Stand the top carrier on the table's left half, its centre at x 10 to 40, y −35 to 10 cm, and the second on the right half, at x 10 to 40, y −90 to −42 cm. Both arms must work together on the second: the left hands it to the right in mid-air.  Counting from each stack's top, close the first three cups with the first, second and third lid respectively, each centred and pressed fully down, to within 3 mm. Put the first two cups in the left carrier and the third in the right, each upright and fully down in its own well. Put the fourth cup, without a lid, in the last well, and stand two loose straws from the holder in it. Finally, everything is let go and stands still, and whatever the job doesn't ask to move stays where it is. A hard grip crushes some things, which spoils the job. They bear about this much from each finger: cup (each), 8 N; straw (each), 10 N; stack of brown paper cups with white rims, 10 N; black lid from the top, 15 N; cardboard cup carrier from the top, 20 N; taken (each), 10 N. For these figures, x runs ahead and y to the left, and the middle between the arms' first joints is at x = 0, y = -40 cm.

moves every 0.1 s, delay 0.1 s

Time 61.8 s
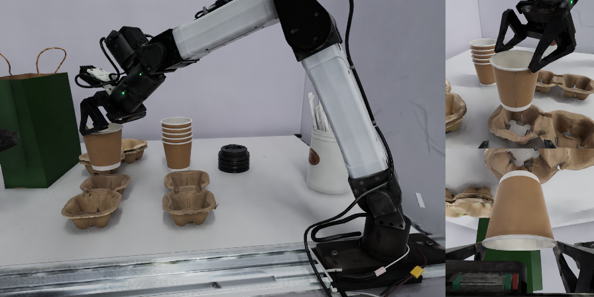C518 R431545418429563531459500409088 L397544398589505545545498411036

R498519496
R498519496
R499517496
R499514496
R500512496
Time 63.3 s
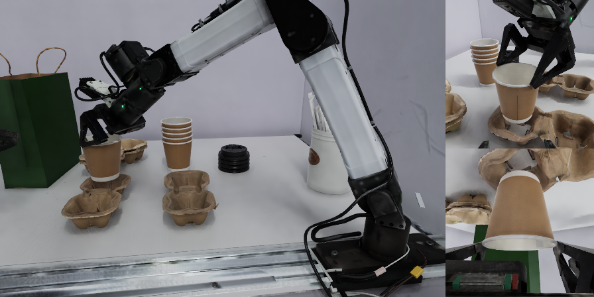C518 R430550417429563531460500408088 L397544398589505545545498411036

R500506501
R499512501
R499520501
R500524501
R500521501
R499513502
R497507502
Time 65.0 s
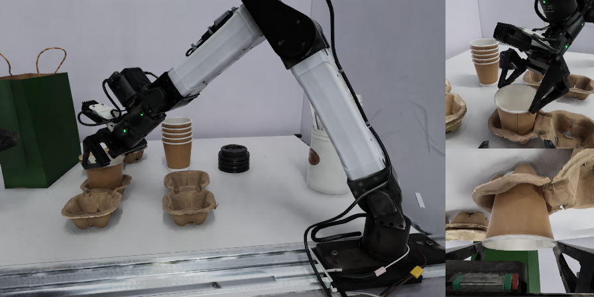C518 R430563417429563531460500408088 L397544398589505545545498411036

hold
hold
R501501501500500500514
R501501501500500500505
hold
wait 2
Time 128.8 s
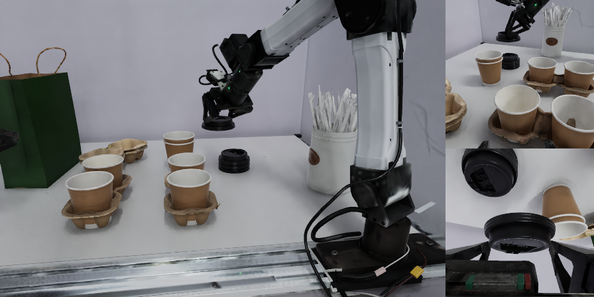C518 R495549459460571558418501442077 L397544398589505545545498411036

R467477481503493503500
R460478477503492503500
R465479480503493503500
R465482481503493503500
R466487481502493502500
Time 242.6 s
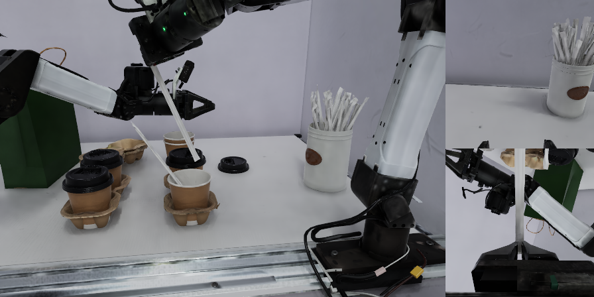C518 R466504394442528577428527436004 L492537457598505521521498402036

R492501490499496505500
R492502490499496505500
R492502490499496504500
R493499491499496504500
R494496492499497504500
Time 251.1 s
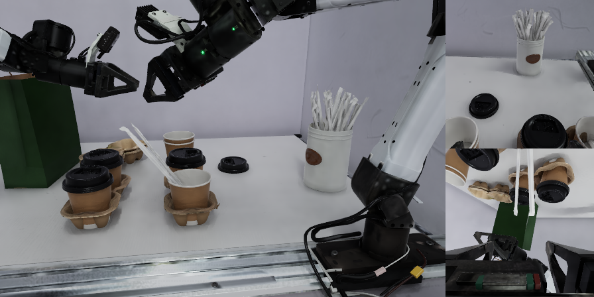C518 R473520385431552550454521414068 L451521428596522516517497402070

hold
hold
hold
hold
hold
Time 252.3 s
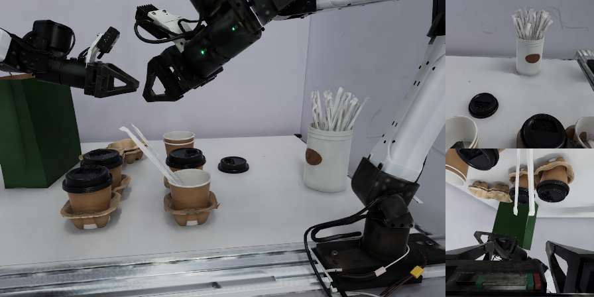C518 R473520385430552550454521414068 L451521428596522516517497402070

done
